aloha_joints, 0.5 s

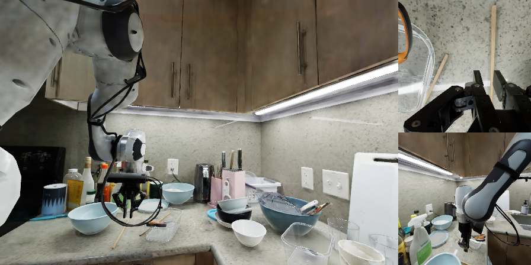R joints 2 19 21 -124 -9 141 2, 511 222 81, -4 0 -100, -47 88 2, 21. Camera -23 -292 374, 93 37 8, 37 -93 3
[0.033, 0.333, 0.370, -2.166, -0.160, 2.463, 0.029, 0.23]

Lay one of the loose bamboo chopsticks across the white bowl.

[0.073, 0.326, 0.336, -2.386, -0.245, 2.714, 0.081, 0.24]
